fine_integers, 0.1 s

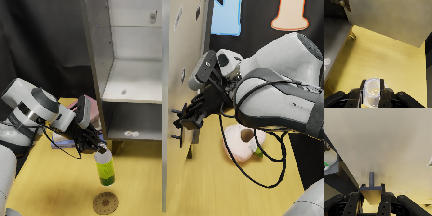R 264 -65 528, 18 65 -74, 96 -28 0, 31. L 375 196 275, 13 -62 -77, -98 -21 0, 27. Camera -333 -71 1080, 75 7 -65, 9 -100 0
26353,-6507,52766,-20596,-15498,-7990,3054,37465,19640,27548,20384,-16408,7242,2693

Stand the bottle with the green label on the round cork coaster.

26541,-6545,52961,-20635,-15432,-8104,4,35075,20100,25350,19096,-17364,6998,2664
